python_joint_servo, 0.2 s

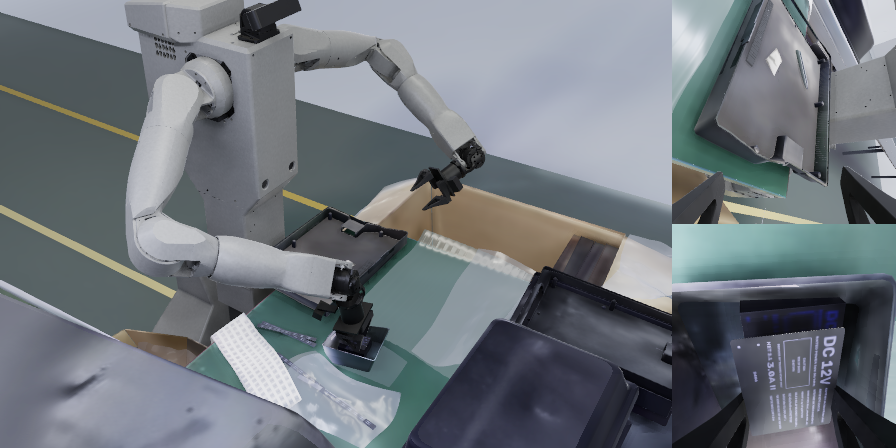R joints -61 -55 92 98 56 41 41, 535 -211 46, 12 17 -98, -16 98 15, 48. L joints 40 72 -70 -85 52 33 87, 412 332 137, -40 -83 -40, -56 -13 82, 71. Camera 1219 -1352 1309, -45 69 -56, 83 55 0
right.servo_j([-1.066, -0.955, 1.608, 1.705, 0.976, 0.708, 0.720])
right.gripper.move(0.048)
left.servo_j([0.700, 1.248, -1.221, -1.489, 0.906, 0.579, 1.518])
left.gripper.move(0.071)

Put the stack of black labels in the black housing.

right.servo_j([-1.062, -0.956, 1.608, 1.702, 0.979, 0.707, 0.714])
right.gripper.move(0.043)
left.gripper.move(0.072)
